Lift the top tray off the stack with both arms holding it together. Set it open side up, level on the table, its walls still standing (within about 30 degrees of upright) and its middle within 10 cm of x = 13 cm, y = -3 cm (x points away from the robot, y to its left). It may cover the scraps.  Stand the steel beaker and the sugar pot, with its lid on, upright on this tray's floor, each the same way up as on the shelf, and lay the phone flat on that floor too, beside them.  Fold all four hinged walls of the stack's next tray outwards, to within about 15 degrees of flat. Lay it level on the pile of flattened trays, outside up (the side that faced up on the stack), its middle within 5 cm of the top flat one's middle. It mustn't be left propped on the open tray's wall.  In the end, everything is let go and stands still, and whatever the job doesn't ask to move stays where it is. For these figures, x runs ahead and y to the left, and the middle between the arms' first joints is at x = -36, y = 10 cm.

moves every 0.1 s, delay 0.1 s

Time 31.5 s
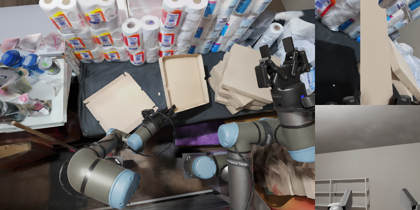C573 R576592324467463587593502537068 L527743323565528571554417484039

L508540509484489485490
L506536506486490486490
L505531503488491488490
L503525501491494491490
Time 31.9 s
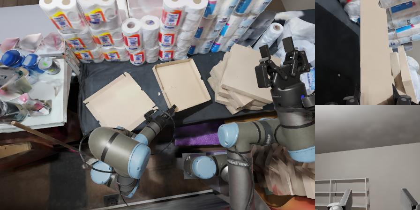C573 R576592324467463587593502537068 L530757326560531574537408508039

L502515500495496495490
L501506501498498498490
hold
hold
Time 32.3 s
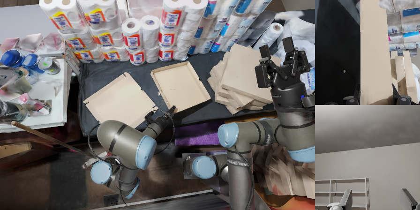C573 R576592324467463587593502537068 L531763326559532575531406516039

hold
hold
L500505500
L500511500
L500517500
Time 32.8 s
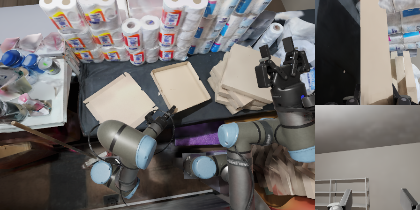C573 R576592324467463587593502537068 L531763326558532575531406516039

L500518500
L500517500
L500514500
L500511500
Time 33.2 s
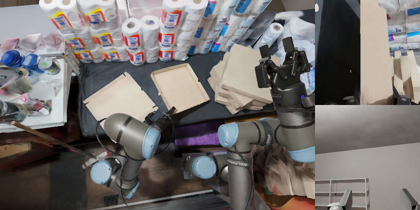C573 R576592324467463587593502537068 L531769326558532575531406516039

L499509500500500501514
L499508500499500502511
L498510499498500504511
L497514498497500505508
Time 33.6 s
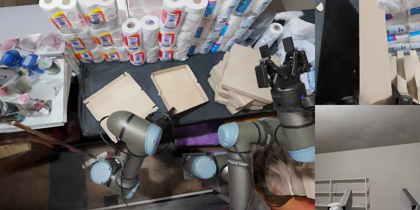C573 R576592324467463587593502537068 L531772326558533575532407516046

L496516498498500505500
L496517498498500504500
L496519498498500504500
L497518498497500504500
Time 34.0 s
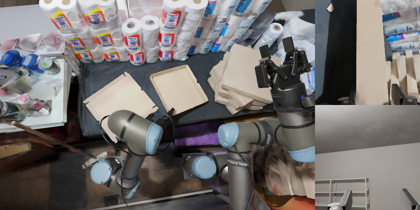C573 R576592324467463587593502537068 L529778326556538574537409518050

L497515498498500504500
L498515498498500504500
L497516498498500504500
L498518499497500504500
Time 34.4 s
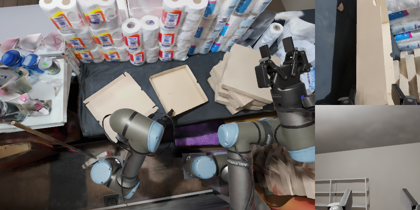C573 R576592324467463587593502537068 L528783325554542573542411520050

L498518499497500505500
L498515499498500504500
L498515499498500504500
L498516499498500504500
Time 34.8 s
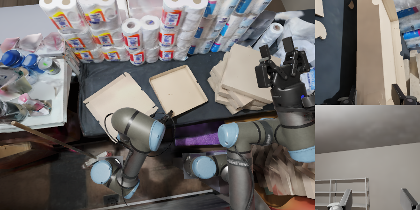C573 R576592324467463587593502537068 L528788325552547571546414523050

L499514500498500503500
L494507497
L489502495
L488500494
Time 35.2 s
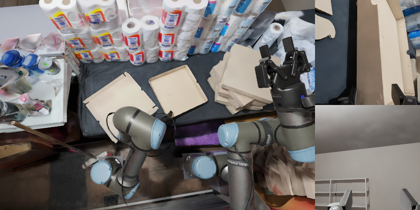C573 R576592324467463587593502537068 L526792324551549571548416524050

L489500494
L490498494
L488498494
L490498495
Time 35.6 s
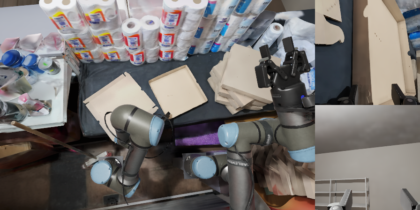C573 R576592324467463587593502537068 L522791322551550571548416524050

L493499497
L495495497
L494490496
L493486496
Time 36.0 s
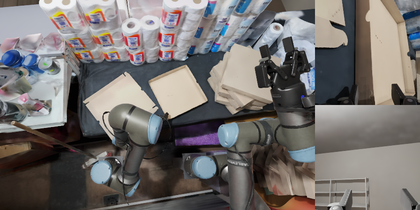C573 R576592324467463587593502537068 L520790321551550571548416524050

L494489497
L497489498
L499487499
L500488499
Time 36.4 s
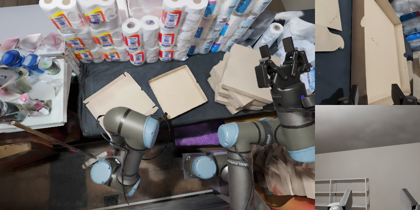C573 R576592324467463587593502537068 L518785320550550571548416524050

L500494500
hold
hold
hold
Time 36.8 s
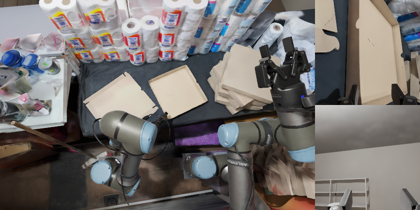C573 R576592324467463587593502537068 L518783320551550571548416524050

L512469514511500499500
L535402533530498493500
L544369534538497488500
L529410517524498490500
L508474503507500497500
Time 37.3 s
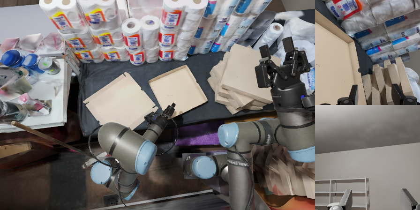C573 R576592324467463587593502537068 L529751329552520583540408497050

hold
hold
hold
hold
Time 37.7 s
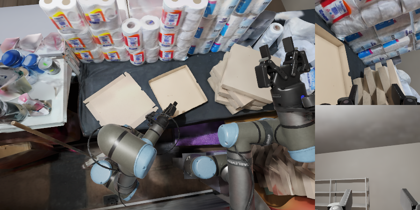C573 R576592324467463587593502537068 L530748330552517584539408494050

L502500502
L509501509499499499500
L520501520500497497500
L532501530500496496500
L542501536500496495500
L551501538500496494500
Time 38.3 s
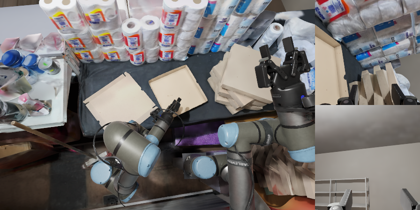C573 R576592324467463587593502537068 L538748338550515585536407495050

L560502537500495492500
L568501534500494491500
L574501528500494490500
L577500521500494490500
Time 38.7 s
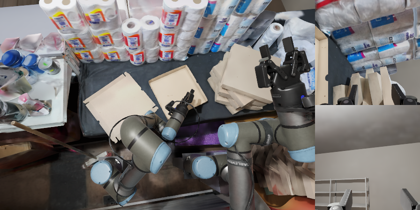C573 R576592324467463587593502537068 L560748351545510589527404497050

L577501513500495489500
L573500505499495489500
L569501497499495489500
L562500491499495490500
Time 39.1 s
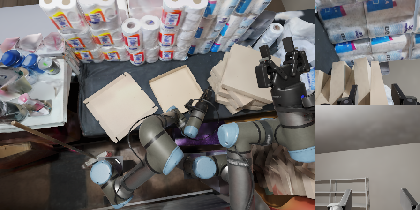C573 R576592324467463587593502537068 L588748355540504592513401499050

L554501488500496492500
L543500487499497493500
L532501488499498495500
L519501491499499496500
